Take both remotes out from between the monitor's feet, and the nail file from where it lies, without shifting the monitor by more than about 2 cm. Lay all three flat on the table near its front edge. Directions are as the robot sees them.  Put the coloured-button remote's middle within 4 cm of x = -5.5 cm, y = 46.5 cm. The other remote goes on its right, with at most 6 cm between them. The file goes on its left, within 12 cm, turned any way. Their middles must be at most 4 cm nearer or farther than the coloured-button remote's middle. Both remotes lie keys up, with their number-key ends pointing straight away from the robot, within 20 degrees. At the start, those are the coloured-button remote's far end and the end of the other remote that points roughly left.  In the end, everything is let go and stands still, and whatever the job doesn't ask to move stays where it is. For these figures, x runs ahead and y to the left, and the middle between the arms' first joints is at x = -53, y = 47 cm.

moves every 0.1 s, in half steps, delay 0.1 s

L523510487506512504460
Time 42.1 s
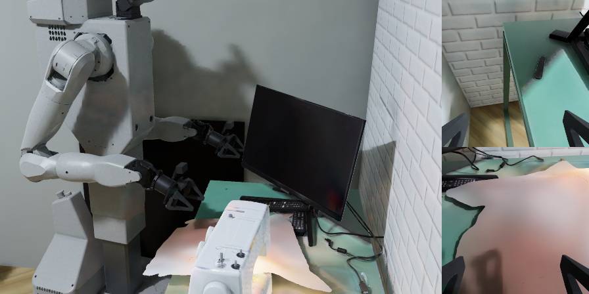C520 R480690629586537466464498407089e333678691 L523690746587536467466498406090e374678797

L548518475513526506460
L570516471517532506463
L580504474517530504483
L573510466514528503500
L565516458512528504500
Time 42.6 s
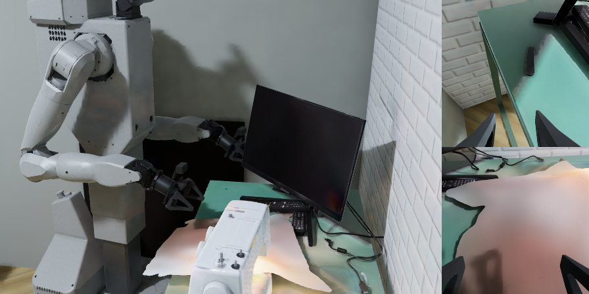C520 R480690629586537466464498407089e333678691 L534696739575546453446504416037e392682805

L549514471510520503500
L550512473511516500500
L546516463509518501500
L550514462511520500500
L553490493509510495500
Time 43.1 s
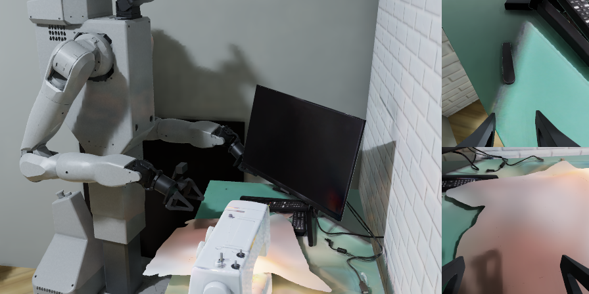C520 R480690629586537466464498407089e333678691 L540706727562554443431502428037e409684808

L500500500500500500500
L500500500500500500500
L498496501
L489490511
L490488508e490498508
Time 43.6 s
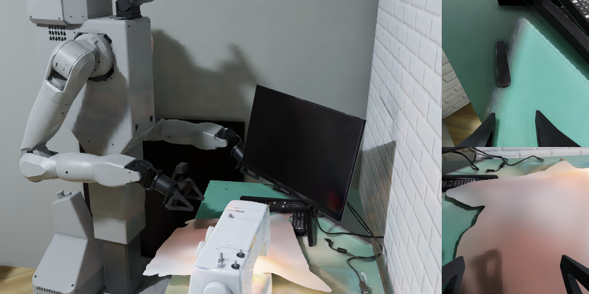C520 R480690629586537466464498407089e333678691 L541708726560555442429502430037e412684808

L496494506
L501494519e496496512
L499490509
L500496506
L501498508
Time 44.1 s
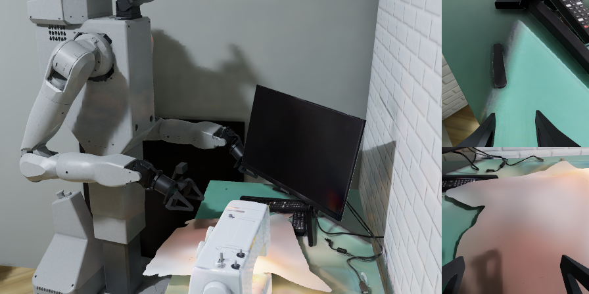C520 R480690629586537466464498407089e333678691 L540707725560554441429502430037e412684808

L501498508
L508500505e504500499
L525502499505504496500e516506479
L546504491507508495500e530512454
L565502480506508493500e545516432
L566490460502510493500e549516421
L552490457501510497500e543510428
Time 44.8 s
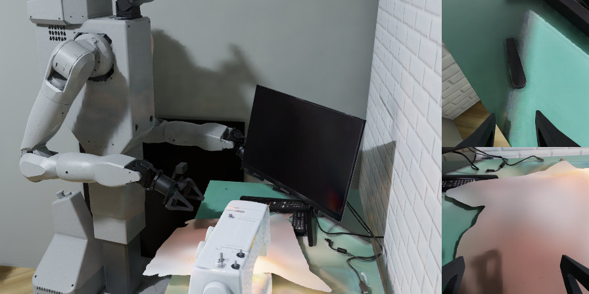C520 R480690629586537466464498407089e333678691 L548711727558558442425509434037e416685802

L535492468499506498500e530506450
L519490482e515502473
L507492491
L502494493
L502494495
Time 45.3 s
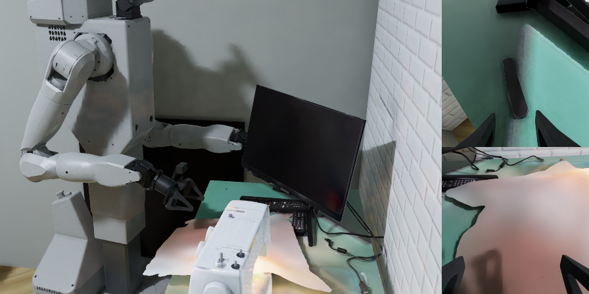C520 R480690629586537466464498407089e333678691 L553710722556557440423509437037e421687793

L502494493
L503494492
L502494495
L503496497
L503496497
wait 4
L505512492
L511522483
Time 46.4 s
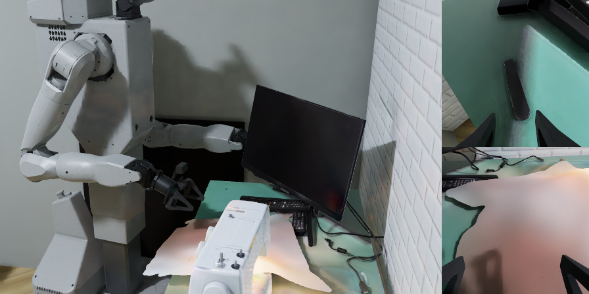C520 R480690629586537466464498407089e333678691 L554710722556557440423510437037e422687793

L511522483
L506516481
L506516487
L507514491
L506512493
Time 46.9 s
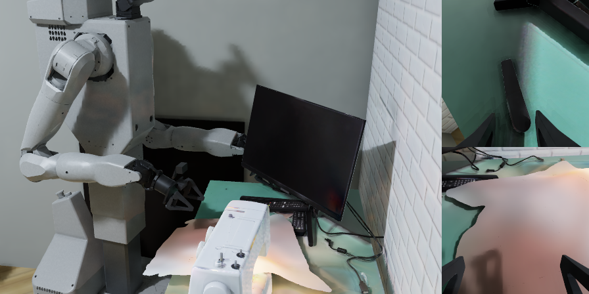C520 R480690629586537466464498407089e333678691 L556715719556557440423510437037e423687790

L502512493
L502514493
L502516495
L500512496
L499508498
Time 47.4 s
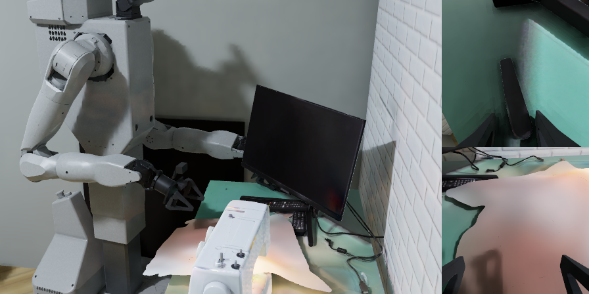C520 R480690629586537466464498407089e333678691 L557717718556556440423510437037e424687789

L497508499
L497508497
L497508497
L497508499
L496508500
L496506500
L497504499
L497504499
L497504499
L497504499
L497504499
L498504501
L497504499
L497504499
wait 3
L497504499501500502475
L497504499501500502475
L501502504502498499487
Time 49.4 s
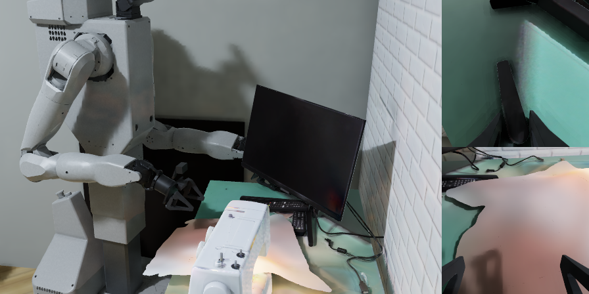C520 R480690629586537466464498407089e333678691 L557717717556556439423510437024e424687789

L500502504503500501492
L500502504501500502492
L501502504500500500492
hold
hold
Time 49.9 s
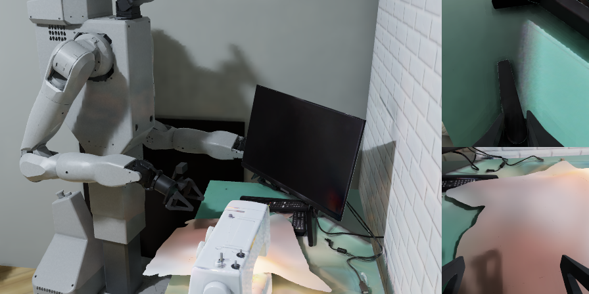C520 R480690629586537466464498407089e333678691 L557717717557556440423510437021e424687789

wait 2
L487482516
L475464529
L451468535500500500490
L445472542499498498490
L442480539
L438484534497498499490
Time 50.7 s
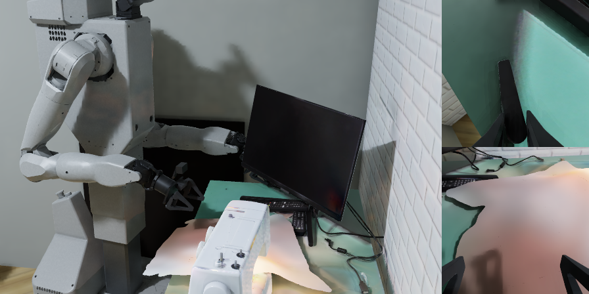C520 R480690629586537466464498407089e333678691 L548714724556558441424509436021e415686794

L435484533
L437482532497498497490
L433484521
L429484510
L430480501495500498490
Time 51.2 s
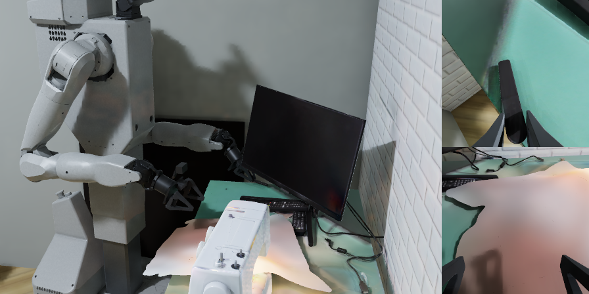C520 R480690629586537466464498407089e333678691 L532714734557559443425509434021e399684801

L432480483495502498490
L435482463495504498490
L438480455495506498490
L448480447495506498490
L453480445497506497490
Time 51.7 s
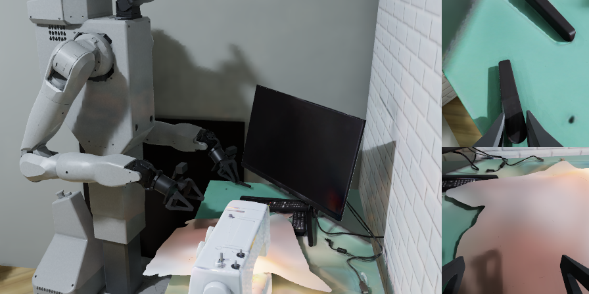C520 R480690629586537466464498407089e333678691 L515714728554559441423506436021e385681802

L462482444496506495490
L467480435496506495490
L475486433497506497490
L481484439495506498490
L494482445496504495490
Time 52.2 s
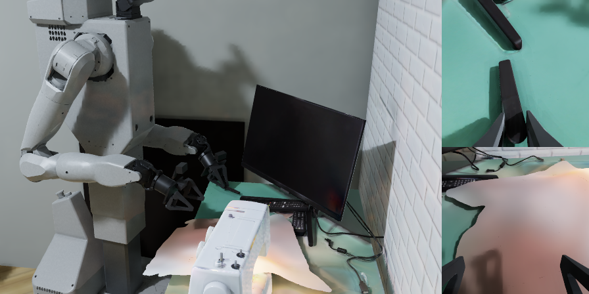C520 R480690629586537466464498407089e333678691 L504715714551559437420506441020e380681799

L505482451498502494490
L506482453496502495490
L505480457494502496490
L505480468496502495490
L509486479
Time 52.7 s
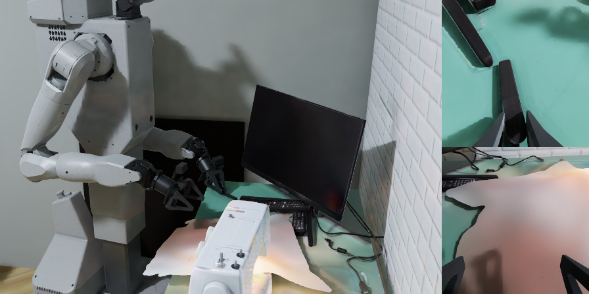C520 R480690629586537466464498407089e333678691 L502716704549559436419505442020e381682794

L511490483
L509492484
L506492483
L506496483
L504498483
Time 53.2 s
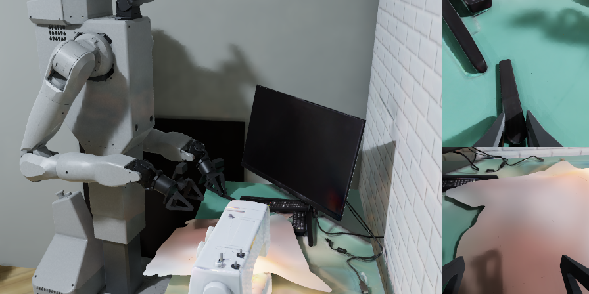C520 R480690629586537466464498407089e333678691 L503717702550558436419507442020e382682792

L504498488
L503496490
L501496491e508502505
L502496493e508502505
L500496494
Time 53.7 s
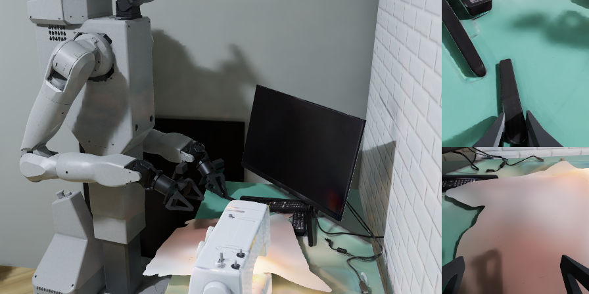C520 R480690629586537466464498407089e333678691 L503717700551557436419507442020e382682791

L500496496
L500496496
L500494496
L500496496
L500496496
L501496497
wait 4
L500472506500500500525
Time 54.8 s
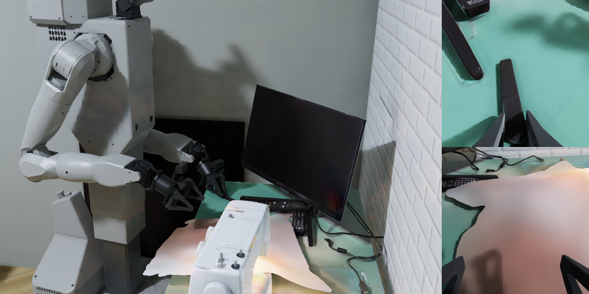C520 R480690629586537466464498407089e333678691 L503717699551557435419507442020e382682792

L501446513500500500525
L506440538497492497518
L511452562496486495500
L507478564499486498500
L502484561500488500500
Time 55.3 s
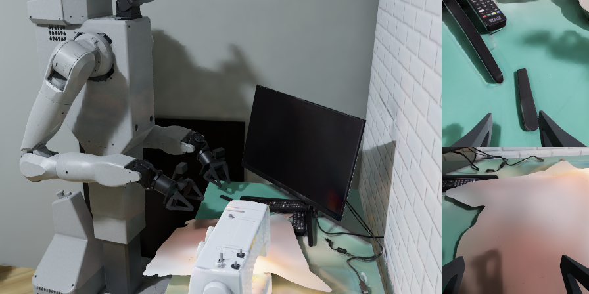C520 R480690629586537466464498407089e333678691 L504707707554556437422506438043e380681794

L505476558497488499500
L507472559497486497500
L505486541499490498500
L500490528497494499500
L503486525497494499500
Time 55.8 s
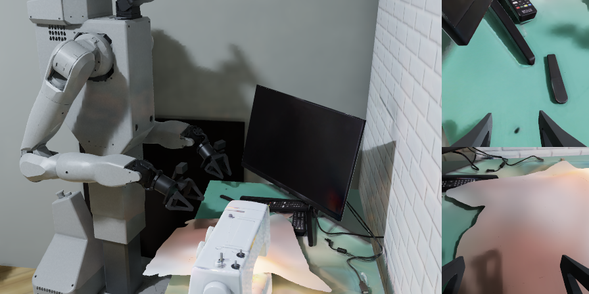C520 R480690629586537466464498407089e333678691 L506704719559555441427506432043e375679797

L505486530499492498500
L505488530499492496500
L502490523497494499500
L501490519
L503490518499496498500
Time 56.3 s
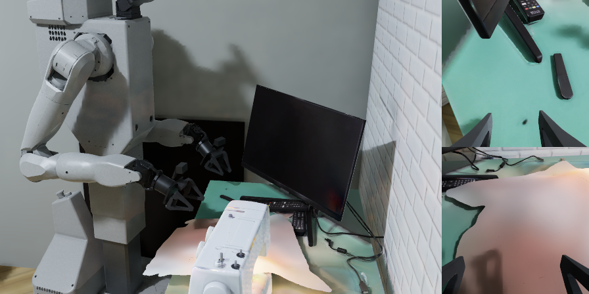C520 R480690629586537466464498407089e333678691 L506702724561554443430504429043e372678797

L505490519
L503492520499494498500
L502492516
L501494508e497498510
L500496506e500498511
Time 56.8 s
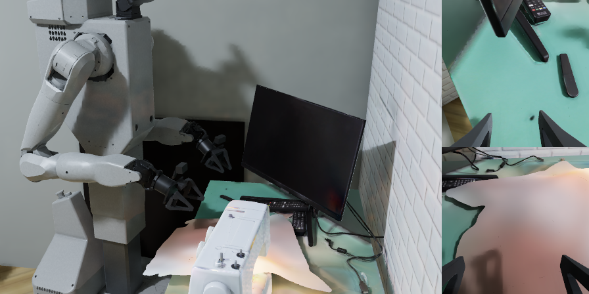C520 R480690629586537466464498407089e333678691 L507701727563554444432504427043e371677797

L503496507
L502496506
L502496506
L501496502
L499498503
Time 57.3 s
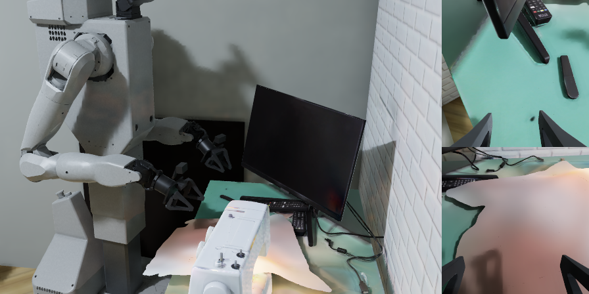C520 R480690629586537466464498407089e334678691 L507700727563553444432504427043e371677798

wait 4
R503500501e502500499
R511500507502500499500e507504495
R524498512503500497500e514506491
R538498520504500494500e522510485
R549498527506498493500e529514480
R556496530509498495500e536516476
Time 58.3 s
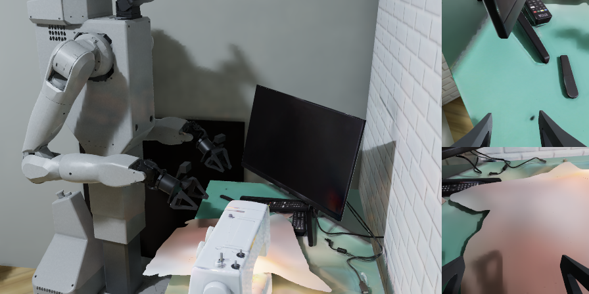C520 R484690632587536467464501407089e336680689 L506700727564553444432504427043e371677798

R562494534509498495500e543518471
R569494540508498493500e546518468
R573498545509498495500e551518466
R575498551509496496500e554518462
R576496553507496497500e558516461
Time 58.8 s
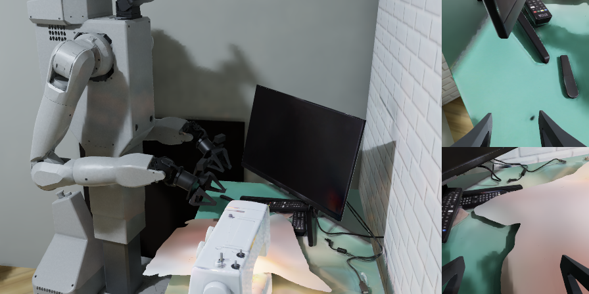C520 R500690643589535471465511407089e346684683 L506700727564553444432504427043e371677798

R574498553507496497500e559514458
R570502555506496500500e561512458
R567502554505496502500e562510455
R562504551503498503500e562508455
R557506549501498504500e562504455
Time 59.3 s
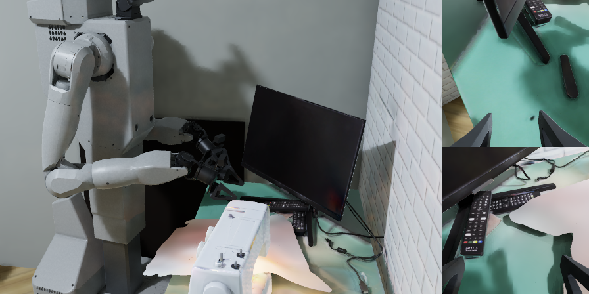C520 R517692658590537476468518407089e360686673 L506700727564553444432504427043e371677798

R551510545502498506500e560502456
R545512541500498506500e557500457
R541512534497498508500e555498458
R535516531497498508500e552496461
R530516523497498508500e548494463
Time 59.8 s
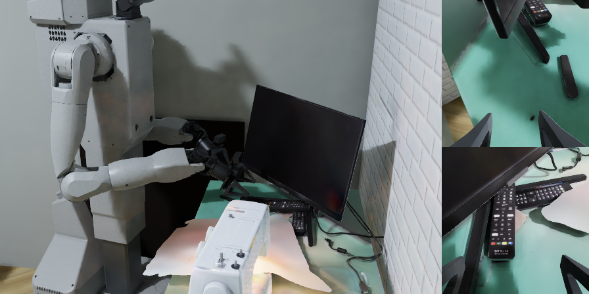C520 R527696671588543479469517407089e374687664 L506700727564553444432504427043e371677798

R523516517495500508500e543494467
R519514512494500507500e537494469
R516514509496500506500e533494475
R512512504496502506500e526494479
R509508501e520496484
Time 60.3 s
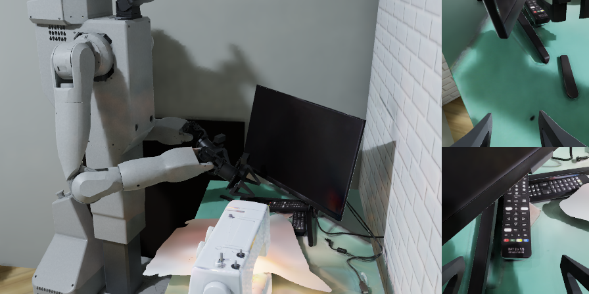C520 R532700676585549478468512406089e382685657 L506700727564553444432504427043e371677798

R507504502e511496489
Re504498494
R499502496
hold
hold
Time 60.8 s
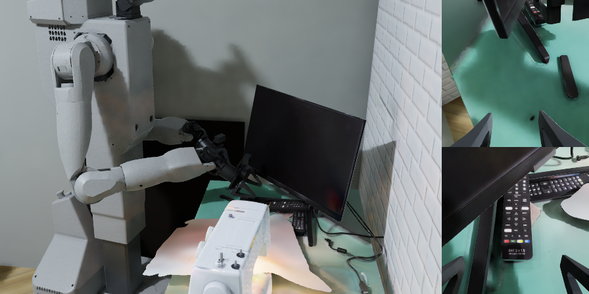C520 R533701676584549477468511406089e385685656 L506700727564553444432504427043e371677798

hold
hold
R512514498501498502475
R521524494501498504475
R525526493501500504487
R518512497e508504527
